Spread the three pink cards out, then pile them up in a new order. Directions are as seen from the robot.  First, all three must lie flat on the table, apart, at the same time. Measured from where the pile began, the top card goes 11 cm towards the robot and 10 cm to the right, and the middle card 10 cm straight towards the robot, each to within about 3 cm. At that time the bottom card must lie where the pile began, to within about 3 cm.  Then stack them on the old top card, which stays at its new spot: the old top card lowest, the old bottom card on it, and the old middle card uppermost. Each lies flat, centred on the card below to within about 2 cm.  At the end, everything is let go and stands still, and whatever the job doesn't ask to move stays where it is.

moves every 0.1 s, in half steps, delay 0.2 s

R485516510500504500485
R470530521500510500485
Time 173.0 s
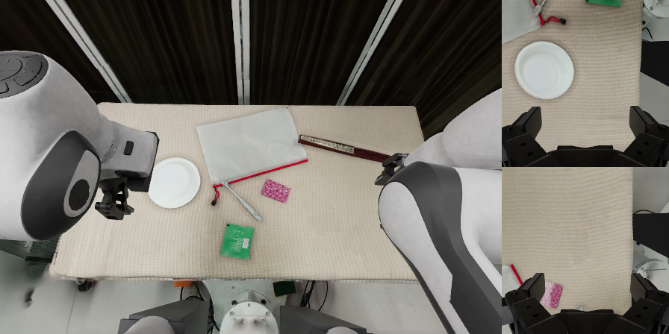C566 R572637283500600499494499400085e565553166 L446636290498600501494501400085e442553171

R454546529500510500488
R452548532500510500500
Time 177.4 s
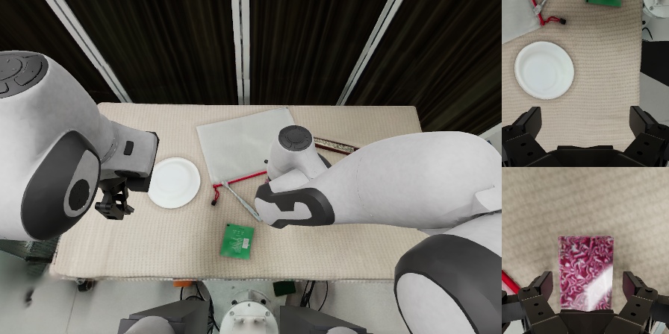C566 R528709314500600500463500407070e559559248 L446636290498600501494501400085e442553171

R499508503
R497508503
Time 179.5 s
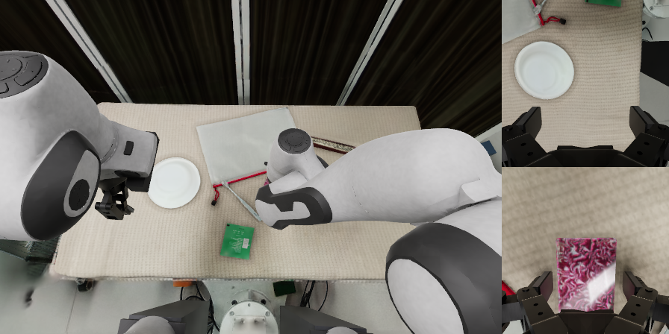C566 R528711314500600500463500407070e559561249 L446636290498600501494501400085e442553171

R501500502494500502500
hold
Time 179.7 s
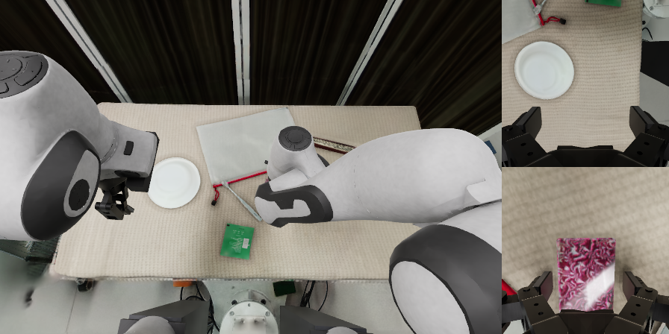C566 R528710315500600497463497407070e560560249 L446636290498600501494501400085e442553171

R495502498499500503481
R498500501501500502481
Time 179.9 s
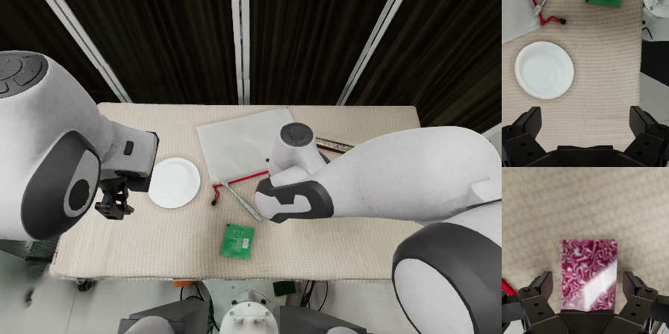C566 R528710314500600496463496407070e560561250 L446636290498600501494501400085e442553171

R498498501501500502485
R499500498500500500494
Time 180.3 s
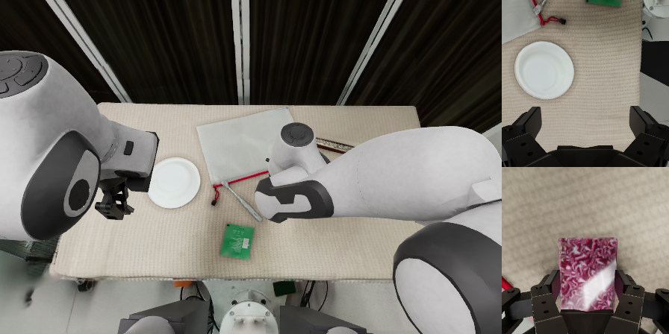C566 R528710315499600497463496407054e560560250 L446636290498600501494501400085e442553171

R499490498
R500484500
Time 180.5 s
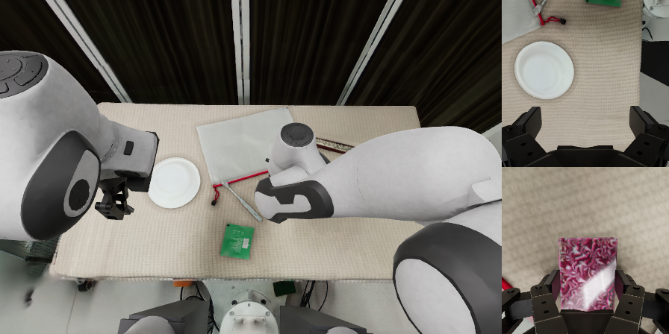C566 R528710314499600496463496407054e560560249 L446636290498600501494501400085e442553171

R501468502
R502456499
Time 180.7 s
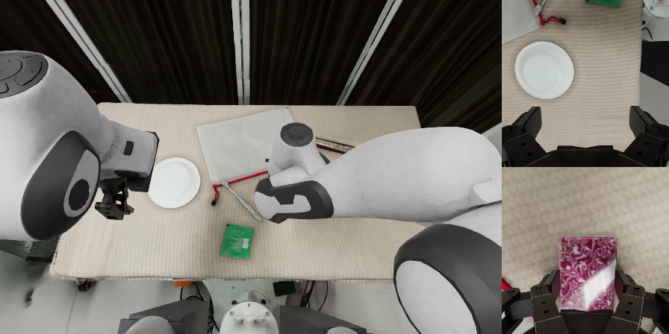C566 R528709314499600496463496407054e560560248 L446636290498600501494501400085e442553171

R502468499
R500488500
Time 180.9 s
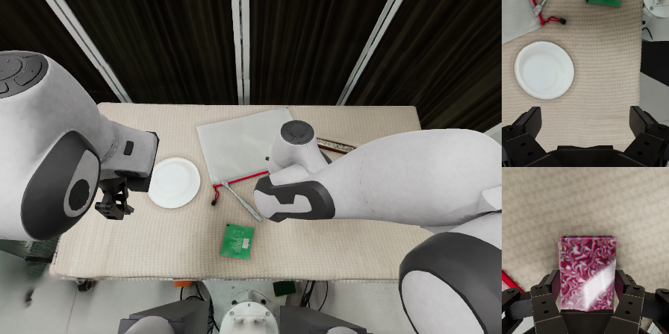C566 R528705315499600496463496407054e561558246 L446636290498600501494501400085e442553171

hold
hold
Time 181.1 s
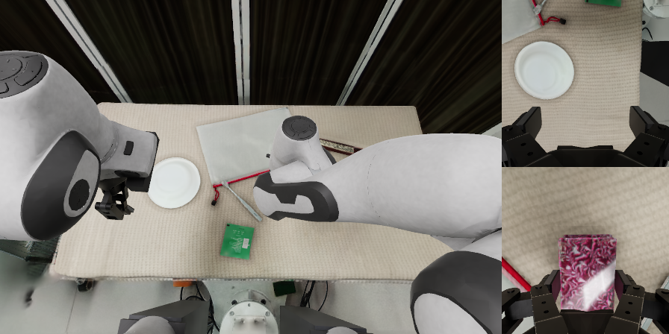C566 R528703314499600496463496407054e561557244 L446636290498600501494501400085e442553171

R501496504
R501496502
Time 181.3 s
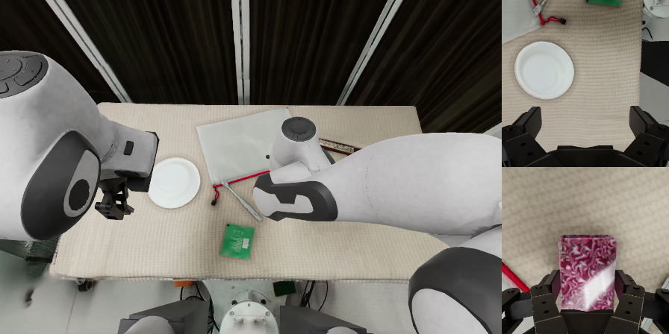C566 R528704314499600496463496407054e561557245 L446636290498600501494501400085e442553171

hold
hold
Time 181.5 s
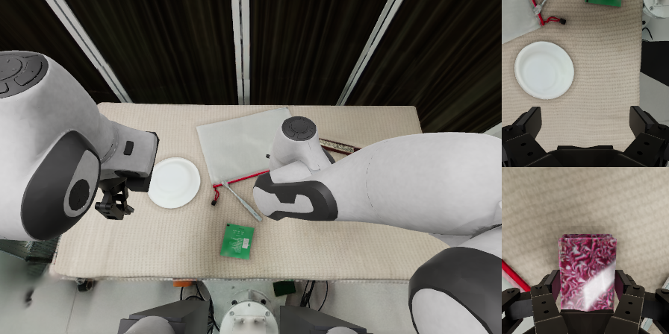C566 R528703314499600496463496407054e561557245 L446636290498600501494501400085e442553171

hold
R519498482
R535498462
R548498448
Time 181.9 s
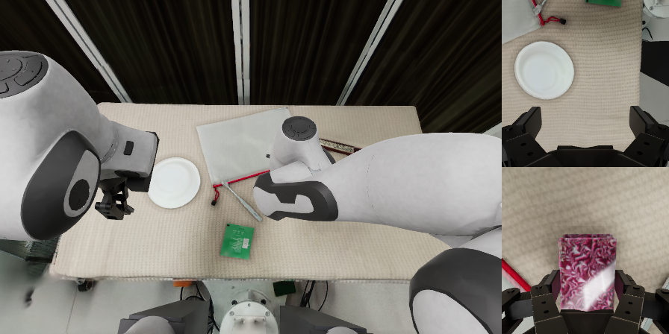C566 R529703314499600496463496407054e561556243 L446636290498600501494501400085e442553171

R548498447
R542500453
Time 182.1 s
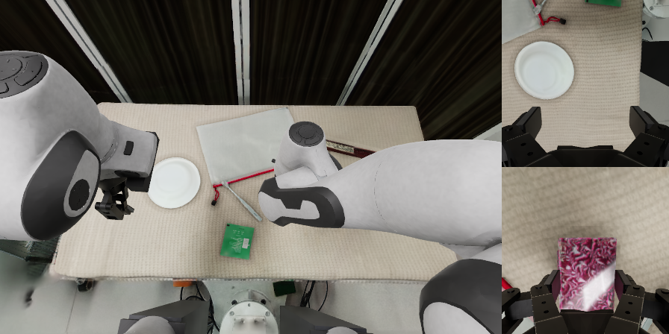C566 R534703308499600496463496407054e562554240 L446636290498600501494501400085e442553171

R543502452
R545504450
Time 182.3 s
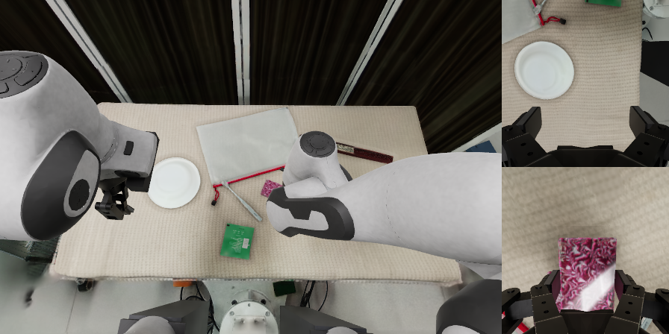C566 R539703303499600496463496407054e563553237 L446636290498600501494501400085e442553171

R548504447
R546506449
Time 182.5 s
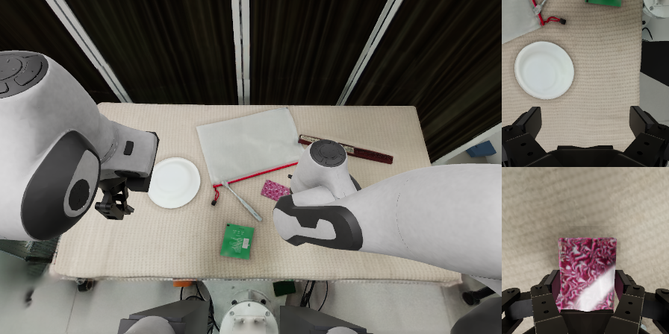C566 R544704298499600496463496407054e564551233 L446636290498600501494501400085e442553171

R545512452
R536512462
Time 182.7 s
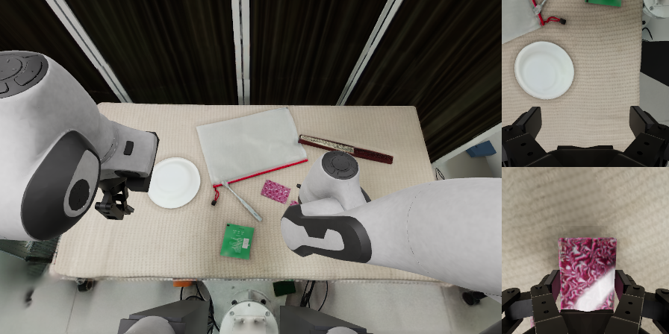C566 R549704292499600496463496407054e565550230 L446636290498600501494501400085e442553171

R526518474
R517522483
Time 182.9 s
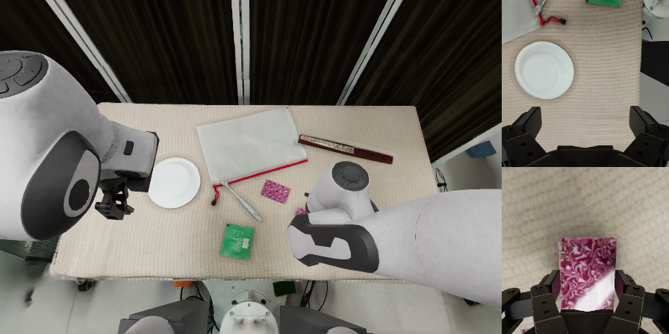C566 R553706287499600496463496407054e566549229 L446636290498600501494501400085e442553171

R507520491
R504514499
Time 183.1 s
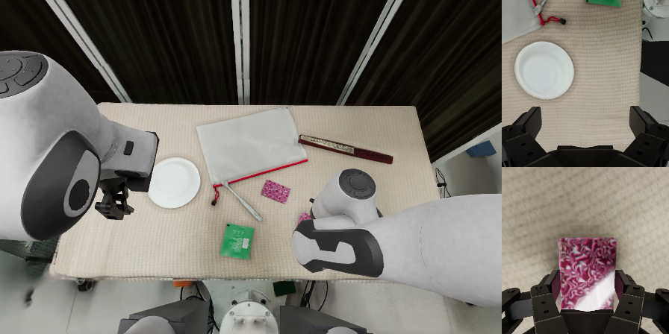C566 R555708285499600496463496407054e566550230 L446636290498600501494501400085e442553171

R498502505500500500516
R499502503500500500516
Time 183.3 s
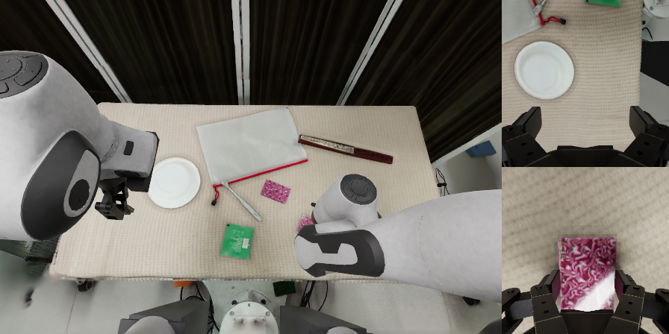C566 R555709285499600496463496407054e567550232 L446636290498600501494501400085e442553171

R498502501498500501515
R499502503500500500506
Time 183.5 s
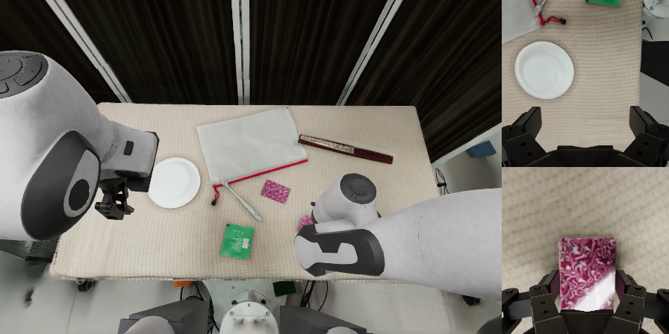C566 R555709285499600496463496407065e567550232 L446636290498600501494501400085e442553171

R491484510
R483470517
